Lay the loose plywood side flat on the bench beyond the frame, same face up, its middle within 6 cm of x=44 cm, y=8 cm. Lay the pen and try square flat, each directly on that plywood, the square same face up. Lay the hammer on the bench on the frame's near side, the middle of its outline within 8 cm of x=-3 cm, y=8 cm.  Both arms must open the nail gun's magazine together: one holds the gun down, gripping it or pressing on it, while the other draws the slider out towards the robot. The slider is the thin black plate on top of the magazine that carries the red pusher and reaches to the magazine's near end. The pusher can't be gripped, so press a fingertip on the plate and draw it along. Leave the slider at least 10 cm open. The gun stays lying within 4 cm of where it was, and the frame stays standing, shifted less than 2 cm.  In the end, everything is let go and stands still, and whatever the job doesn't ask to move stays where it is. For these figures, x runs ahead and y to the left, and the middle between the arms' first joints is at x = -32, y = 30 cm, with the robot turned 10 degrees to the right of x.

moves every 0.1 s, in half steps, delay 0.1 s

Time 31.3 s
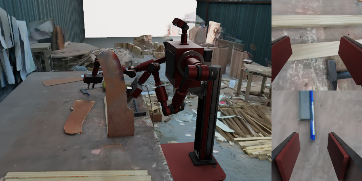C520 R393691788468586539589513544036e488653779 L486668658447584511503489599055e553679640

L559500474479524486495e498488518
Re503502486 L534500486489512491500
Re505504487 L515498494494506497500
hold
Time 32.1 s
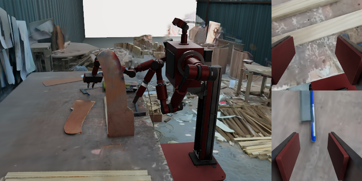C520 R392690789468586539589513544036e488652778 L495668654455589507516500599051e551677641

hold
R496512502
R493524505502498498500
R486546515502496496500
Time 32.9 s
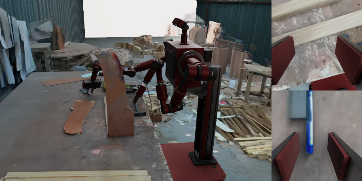C520 R387706794469586540588510546036e487651779 L495668654455589507516500599051e551677641

R495518506
R498510502
R500506500
R500502500500500498464
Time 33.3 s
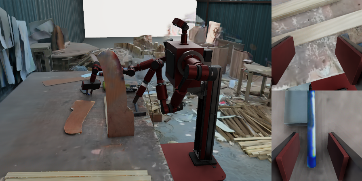C520 R386708795469586541588510546036e486650780 L495668654455589507516500599051e551677641

R500500500500500498464e501496490
R498500500500500500489e503502490
R500500498500498500492
R500500500500498500492
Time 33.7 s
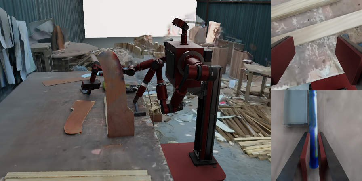C520 R386708795469586541588510546009e486649779 L495668654455589507516500599051e551677641

R500502500500500500492
hold
hold
hold
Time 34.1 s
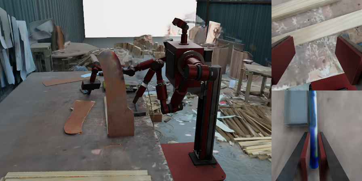C520 R386708795469586540588510546009e486650779 L495668654455589507516500599051e551677641

hold
R500498498494500497492
R500496498490500495492
R505496492490500495492
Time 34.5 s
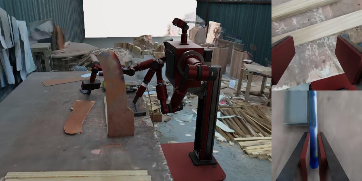C520 R386708795471588538588510546009e486649779 L495668654455589507516500599051e551677641

R509496487490500495492
R514496483492500497492
R516498480494500497493
R512490483
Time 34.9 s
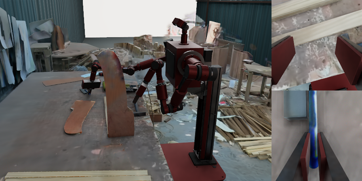C520 R389707792473591533588510546008e486648780 L495668654455589507516500599051e551677641

R505478490
R507456487
R510436481
R510434461502478502493e513514471
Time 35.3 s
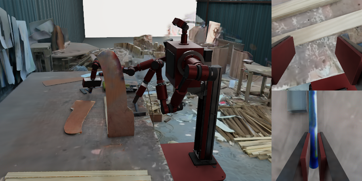C520 R392700788474591532589509546008e487650777 L495668654455589507516500599051e551677641

R512440443504456502493e524530468
R513472439502446502493
R508500443502438502493
R508508443504438502493
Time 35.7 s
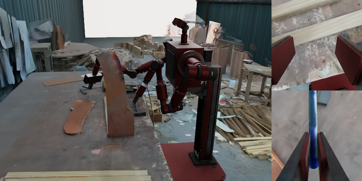C520 R393691775461590520562509578008e491656774 L495668654455589507516500599051e551677641

R508506443504438502493
R508506443502436502493
R508506445502436502493
R510506445504436502493
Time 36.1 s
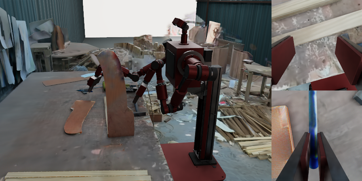C520 R395692762455589501516507599008e496662776 L495668654455589507516500599051e551677641

R510504443504438502493
R508504443502438502493
R508506443502436502493
R510504445504436502493e490488499
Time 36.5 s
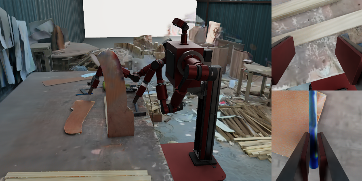C520 R397694749458589480465505594008e496663779 L495668654455589507516500599051e551677641

R510506445504438502493e487482495
R508502445502438502493
R510502443502436500493
R507502452502446500493
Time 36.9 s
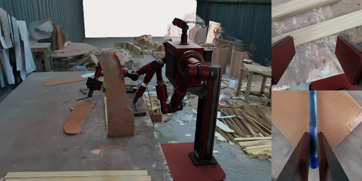C520 R399695737471589464424502565008e492659779 L495668654455589507516500599051e551677641

R506502458502454502493
R505500470502470502493
R502498484502484500493
R501500492500492500493
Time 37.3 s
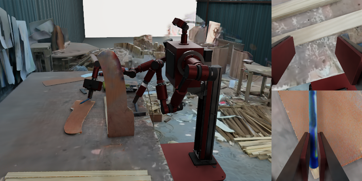C520 R400695731480589459411500545008e488653778 L495668654455589507516500599051e551677641

hold
hold
hold
R500508500
R500516500
